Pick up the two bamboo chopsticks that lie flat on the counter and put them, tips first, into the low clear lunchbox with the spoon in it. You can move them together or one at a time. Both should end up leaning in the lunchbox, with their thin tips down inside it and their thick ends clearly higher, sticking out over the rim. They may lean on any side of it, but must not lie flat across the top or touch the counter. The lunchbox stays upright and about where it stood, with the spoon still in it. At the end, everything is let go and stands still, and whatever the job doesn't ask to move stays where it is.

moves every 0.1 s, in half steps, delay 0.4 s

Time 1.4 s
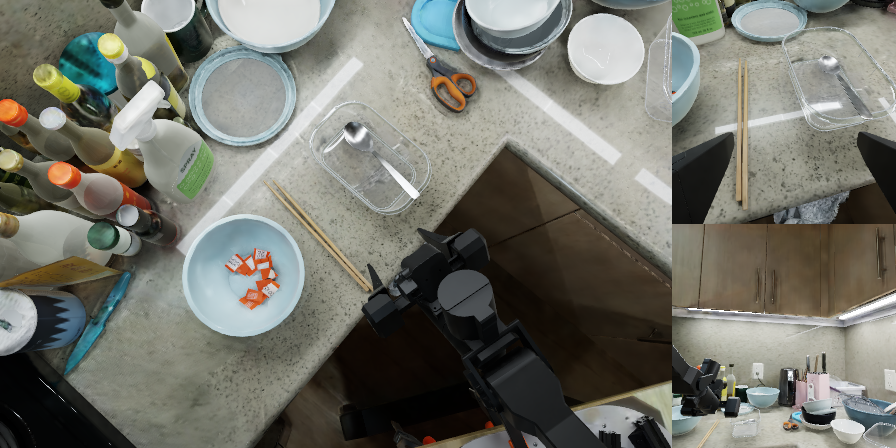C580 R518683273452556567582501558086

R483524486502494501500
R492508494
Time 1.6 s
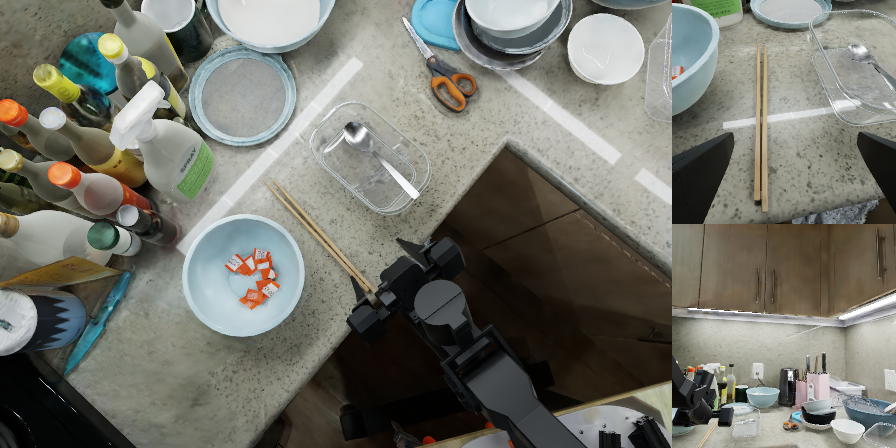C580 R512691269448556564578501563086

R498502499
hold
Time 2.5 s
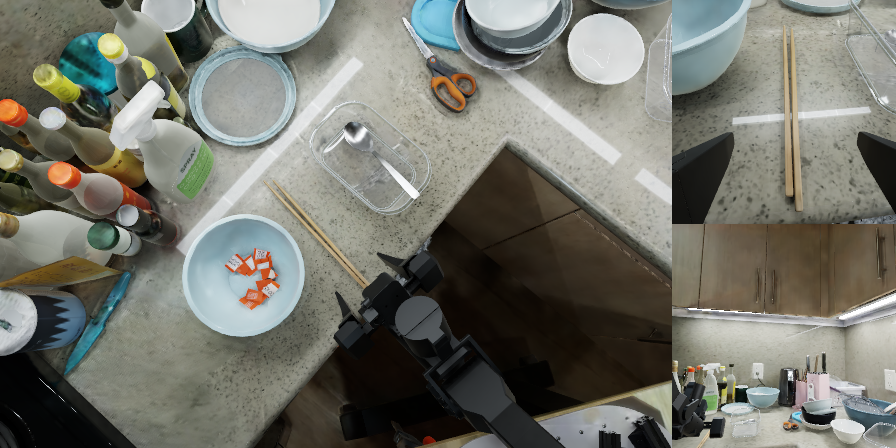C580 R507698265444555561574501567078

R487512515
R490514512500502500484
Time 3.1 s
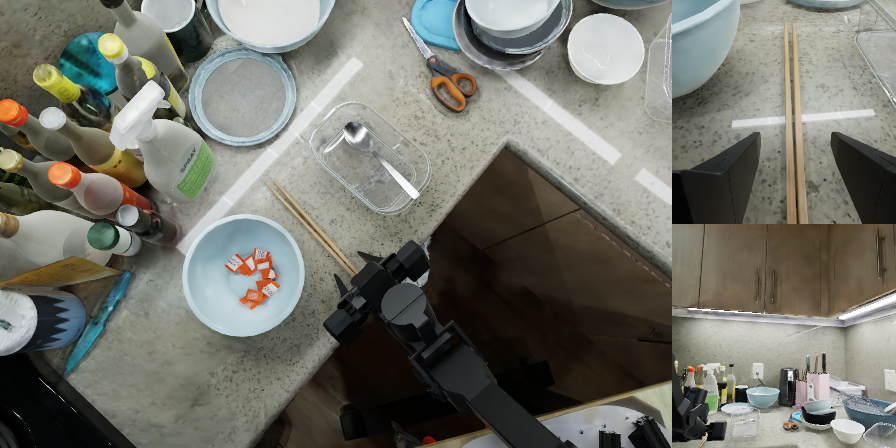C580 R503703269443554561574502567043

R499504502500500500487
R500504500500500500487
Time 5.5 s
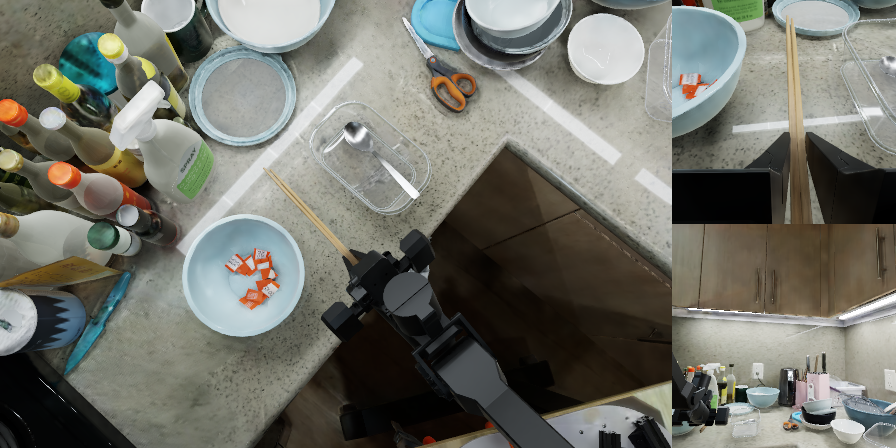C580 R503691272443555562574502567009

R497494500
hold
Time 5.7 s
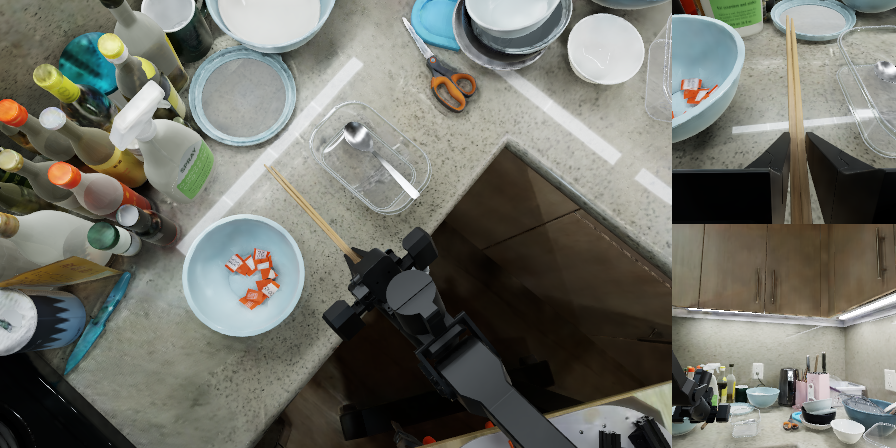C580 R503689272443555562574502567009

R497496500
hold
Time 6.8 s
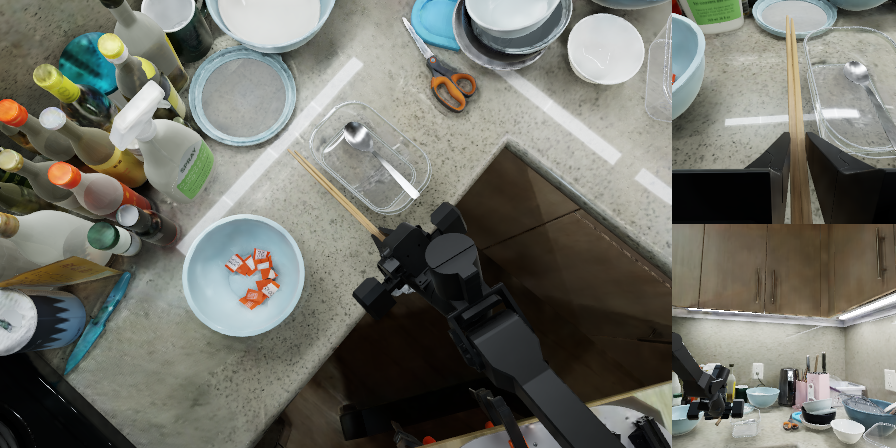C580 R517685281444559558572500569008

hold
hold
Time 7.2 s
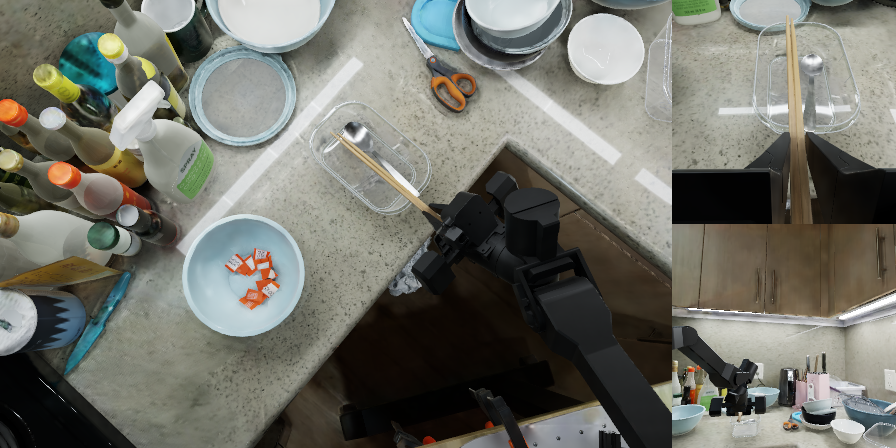C580 R532682287443561554569501572008

R499508502495502496492
R495512503491502492492
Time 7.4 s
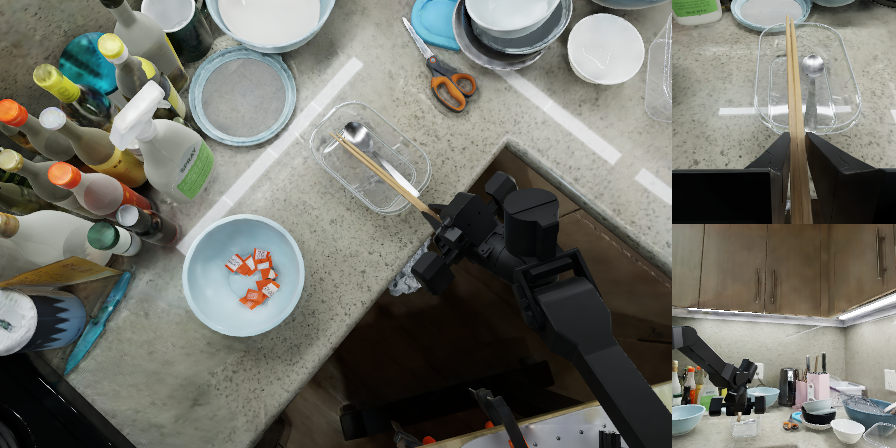C580 R532681287442561554569501573008

R493514505492500491492
R496514505494500492492
R495510503492500494492
R495508503494500495492
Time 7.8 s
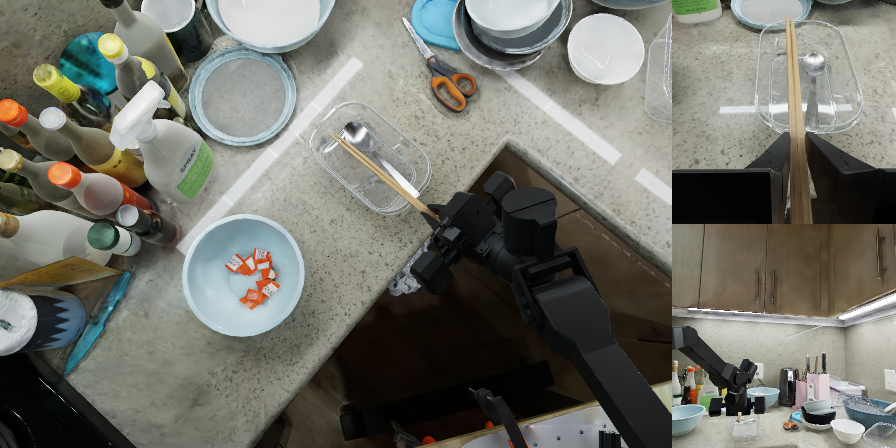C580 R531682287443563553569501572008

R497506503497500495492
R497506503497500495492
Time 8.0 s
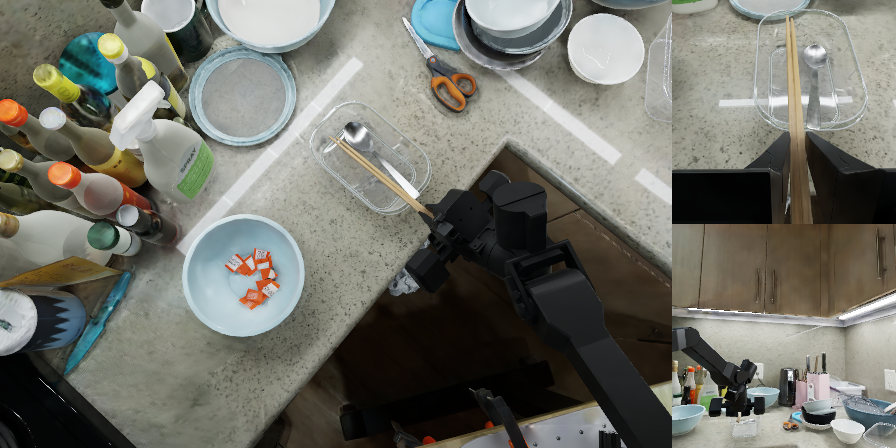C580 R531684288446567551569501572008

R497508503495500496492
R496510502495500496492
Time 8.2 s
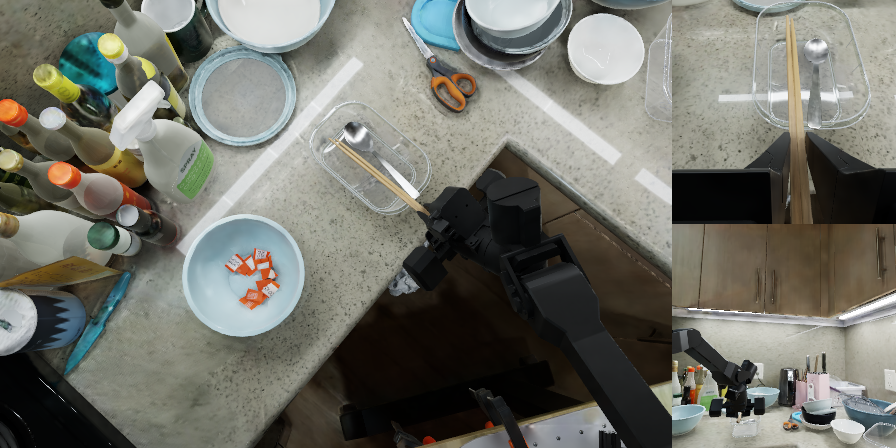C580 R530685288447569549569502572008

R497508503497500495492
R496508502495500493492
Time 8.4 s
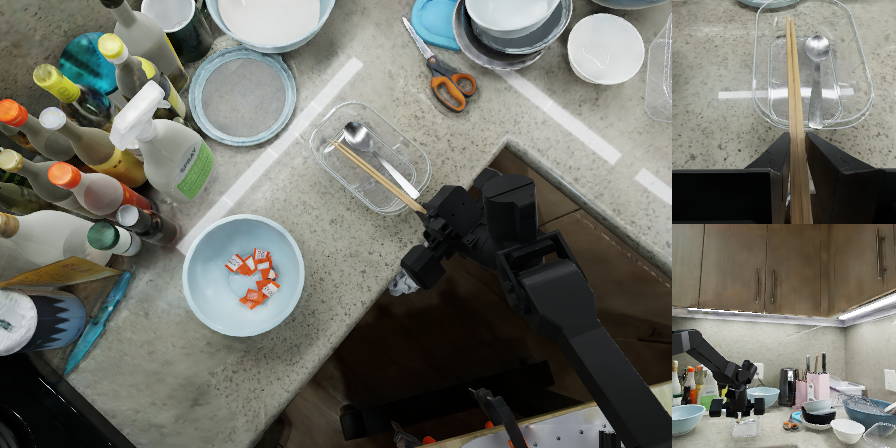C580 R530686288448571549569501572008

R496508502494500495492
R496508502494500495492
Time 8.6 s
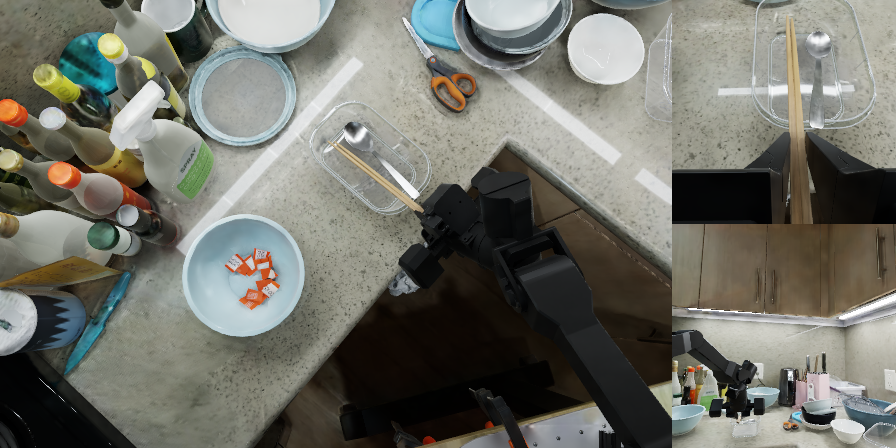C580 R530687288449572547569501572008

R497508503494500495492
R497508503497502495492
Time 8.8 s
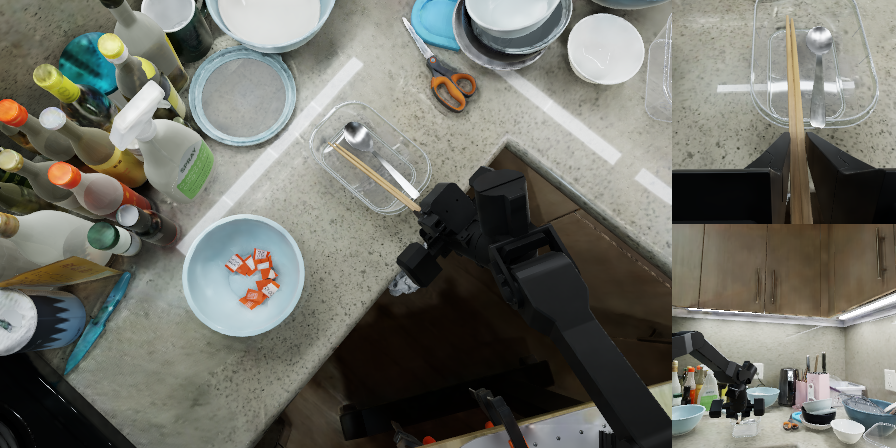C580 R529688289451574546569501572008

R497506503497502495492
R497504500
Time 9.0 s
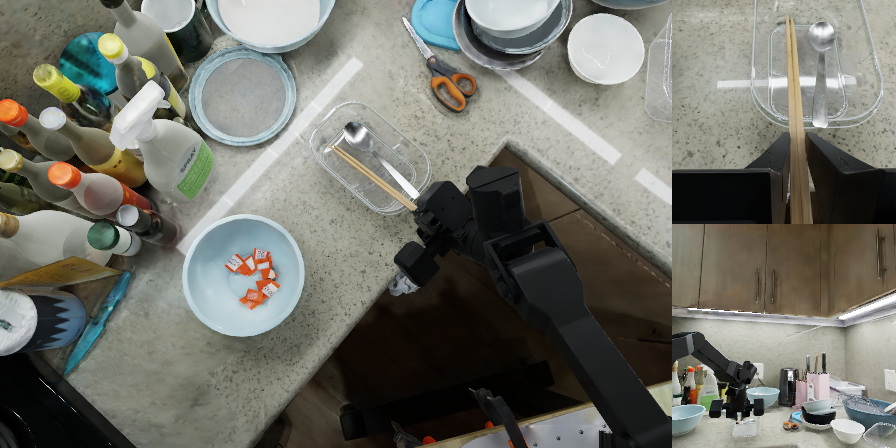C580 R529688289452576545569501572008

hold
hold
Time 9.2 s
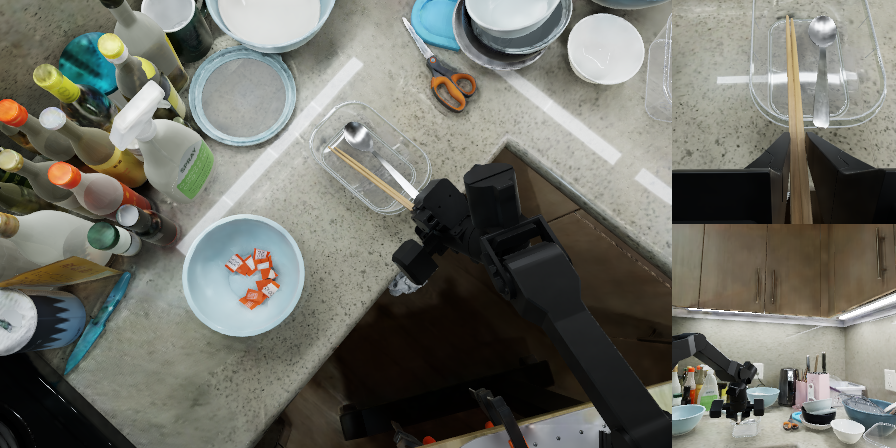C580 R529689289454577543570501572008

hold
R500502500500500500516
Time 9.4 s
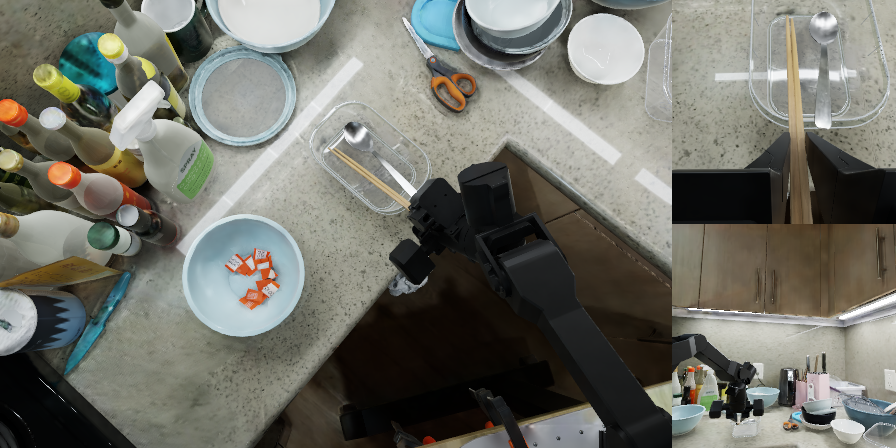C580 R528690289455579543570501572008

R502500501500500500516
R500500500500500500515
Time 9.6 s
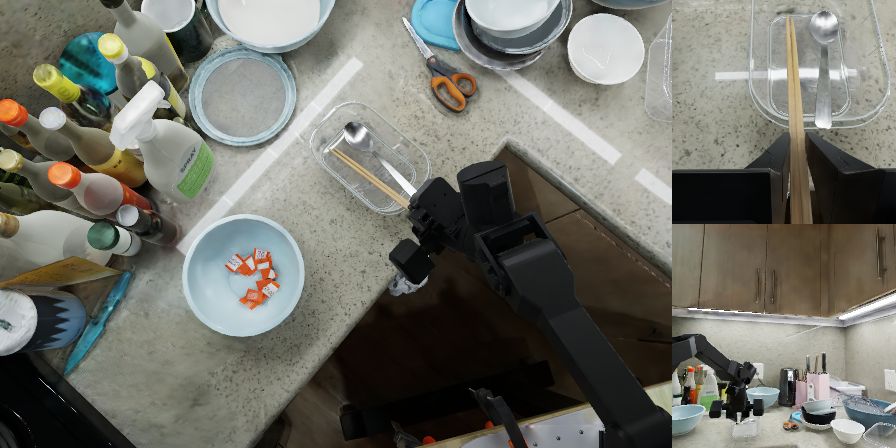C580 R528690289455579543570501572008

hold
hold
hold
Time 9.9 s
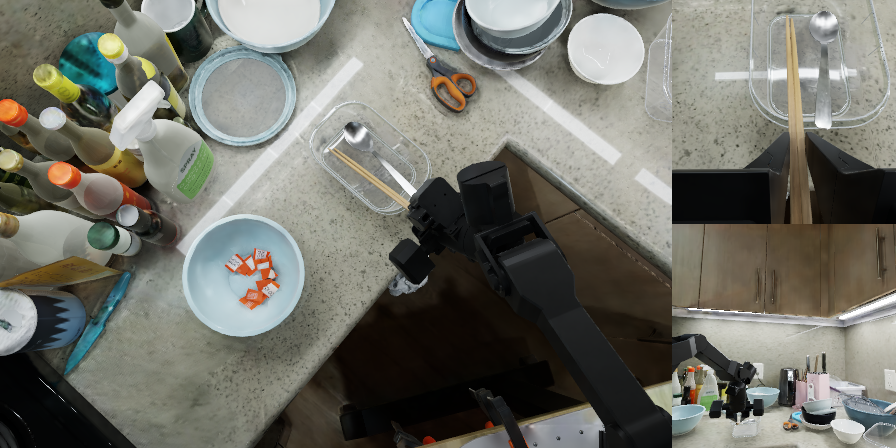C580 R528690289455579543570501572018

hold
hold
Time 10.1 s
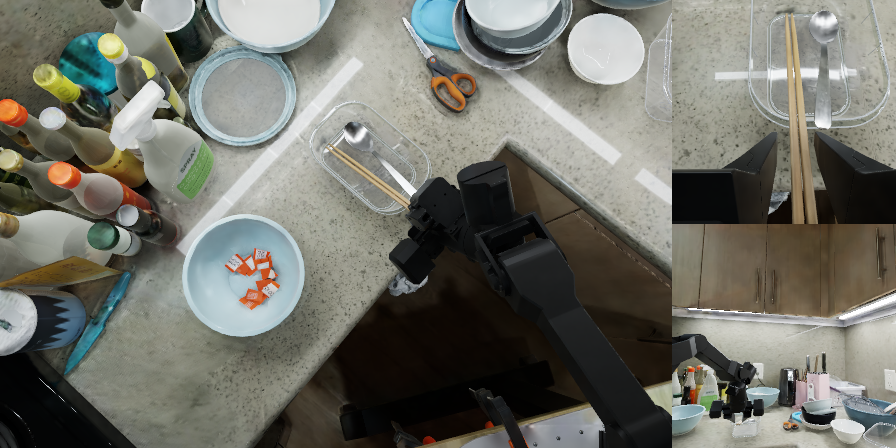C580 R528690289455579543570501572024

R503490497500500500524
R505478494500500500524
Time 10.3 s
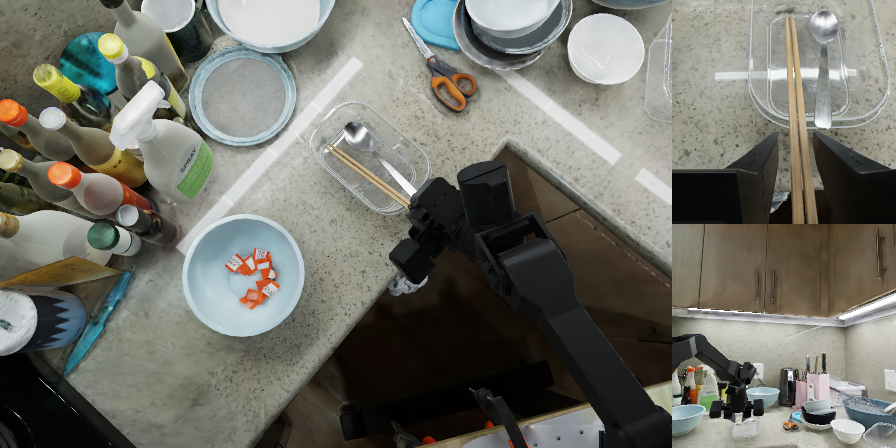C580 R528690289455579543570501572023

R508472491500500500512
R506472492
R508476491500500500525
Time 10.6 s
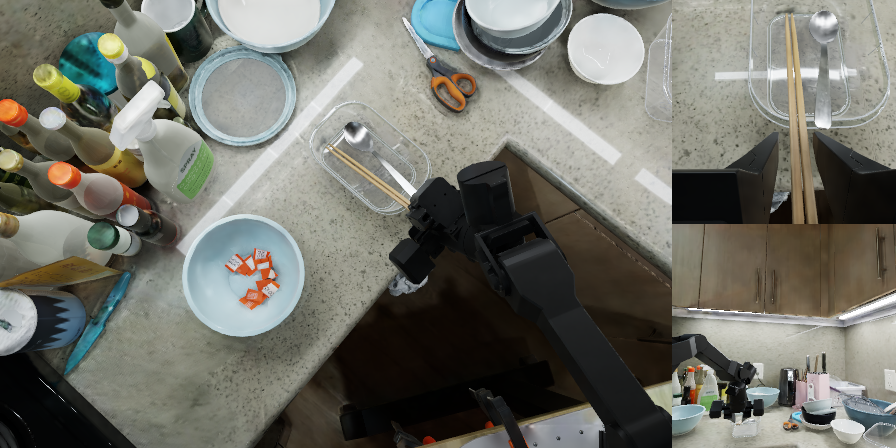C580 R528690289455579543570501572029

R510474488502500501526
R513476485502500501514
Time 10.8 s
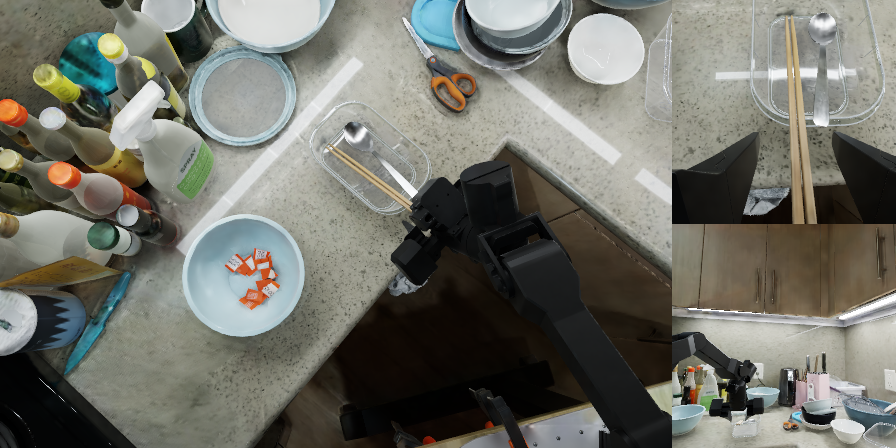C580 R529688288456579543570501572049

R513478485
R510480485
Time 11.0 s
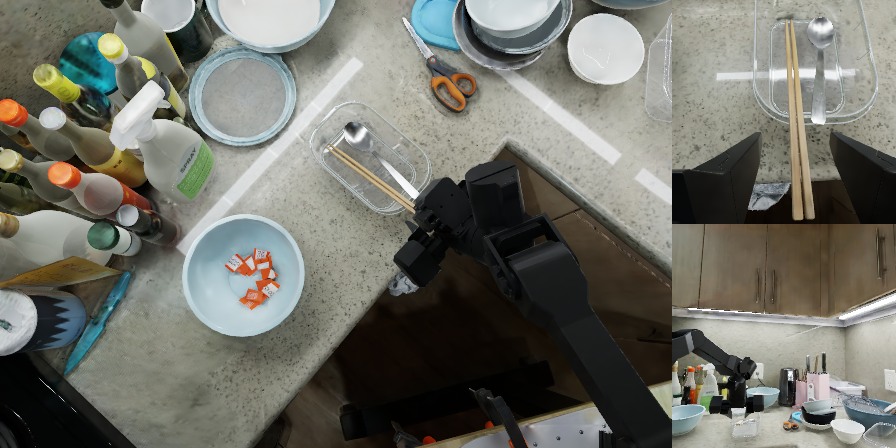C580 R530685288456579543570501571053

R508488491
R503494497
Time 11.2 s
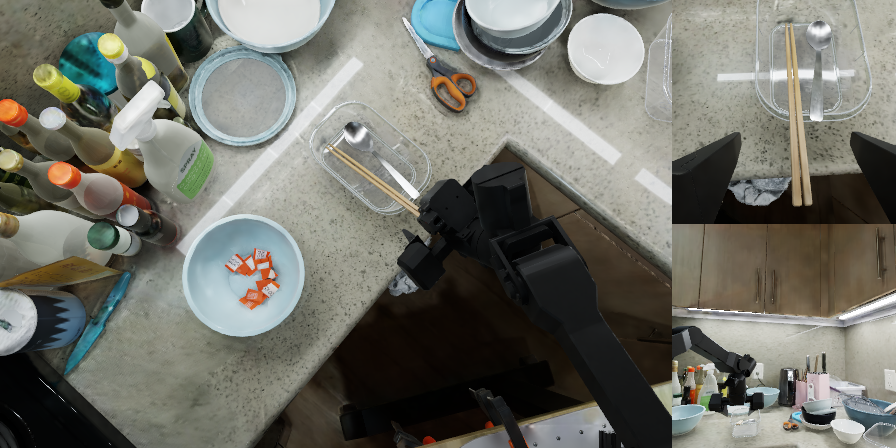C580 R531682286455578543570501571075

hold
hold
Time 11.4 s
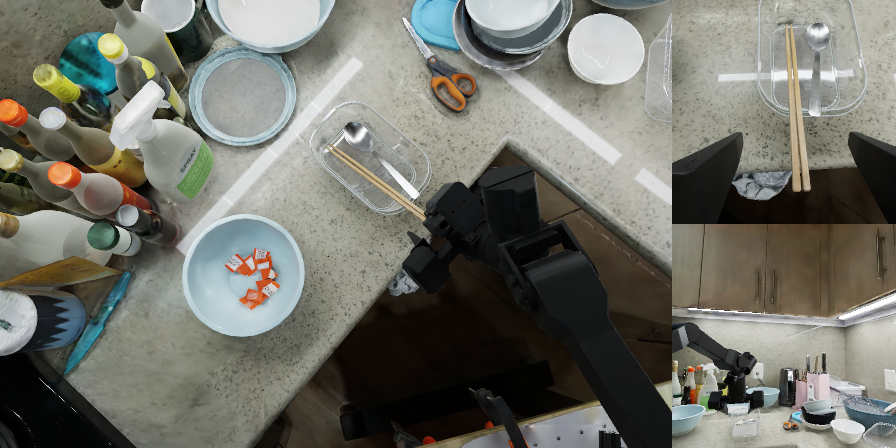C580 R532680285455578543570501571073

hold
hold
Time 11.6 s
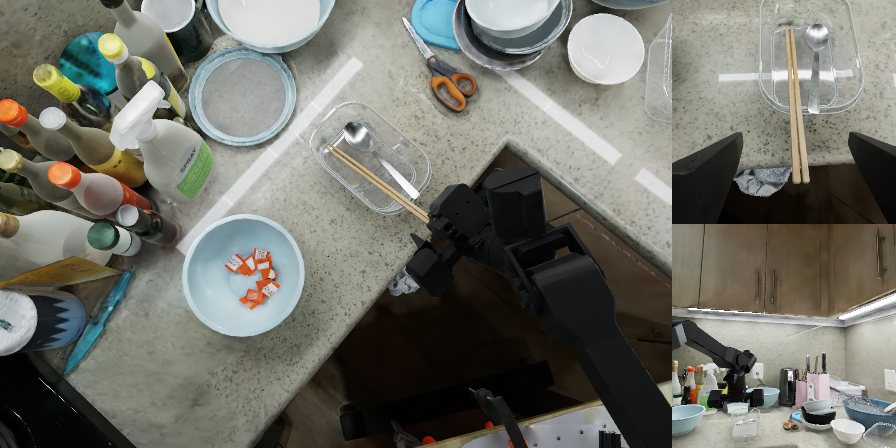C580 R533679284455578543570501571073

hold
hold
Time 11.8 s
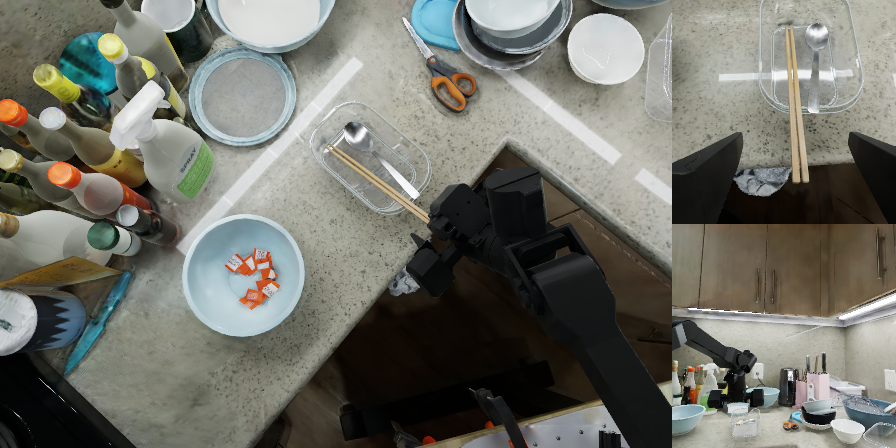C580 R533679284455578543570501571073

hold
hold
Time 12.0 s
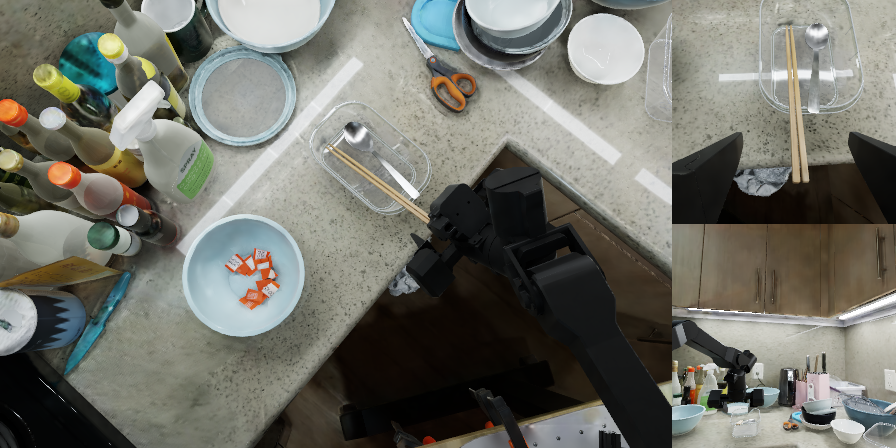C580 R533679284455578543570501571073

hold
hold
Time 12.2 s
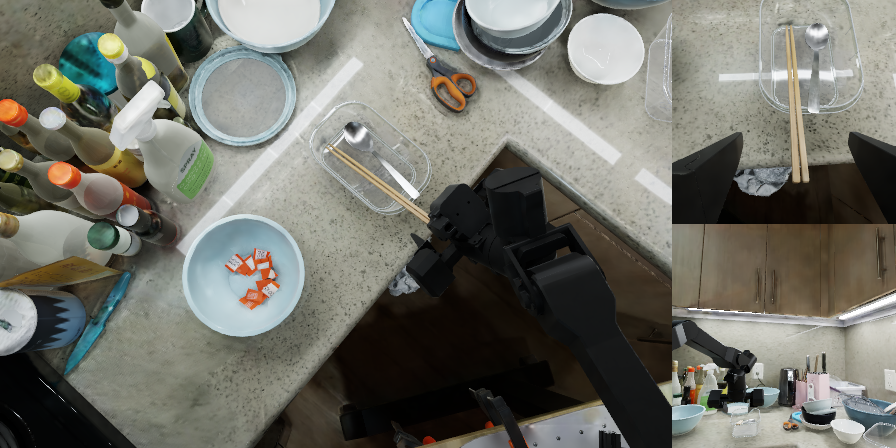C580 R533679284455578543570501571073

hold
hold
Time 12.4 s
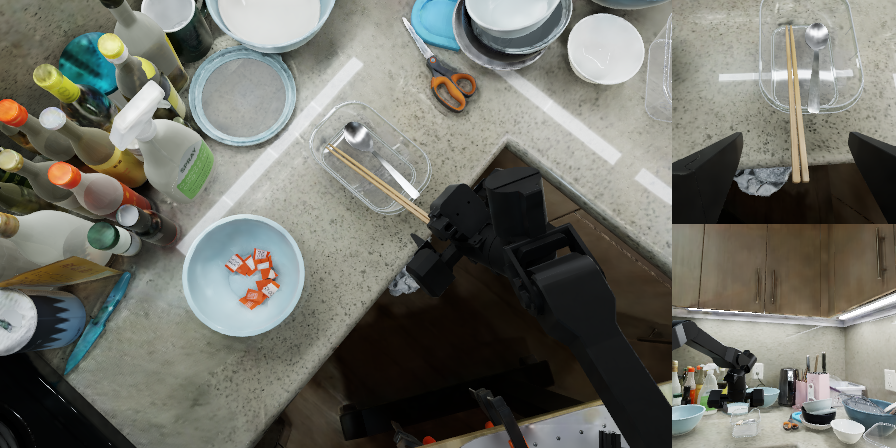C580 R533679284455578543570501571073

hold
hold
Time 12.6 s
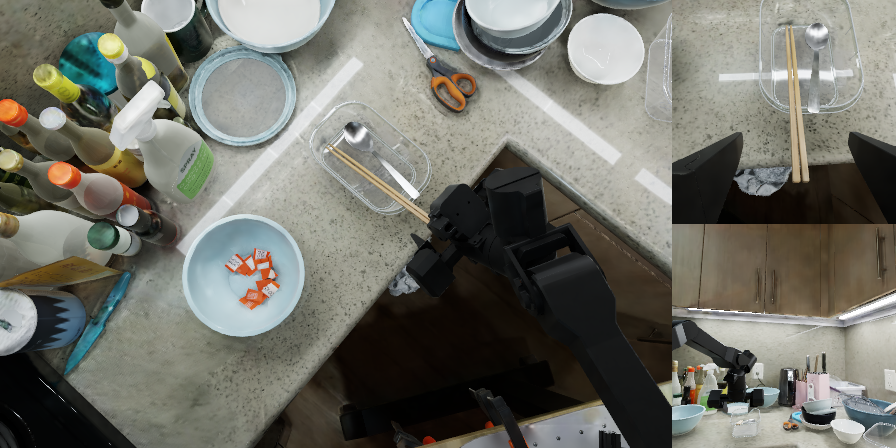C580 R533679284455578543570501571073

done
